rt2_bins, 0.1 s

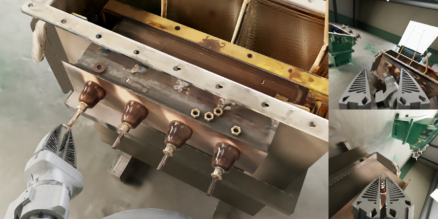R 522 204 767, 85 20 -49, 26 66 71, 16. L 353 263 976, 93 0 -37, 13 -94 32, 119. Camera 246 -39 1433, 47 5 -88, 10 -100 0

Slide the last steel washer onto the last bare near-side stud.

0 129 128 128 128 128 128 230 128 128 128 128 128 128 2
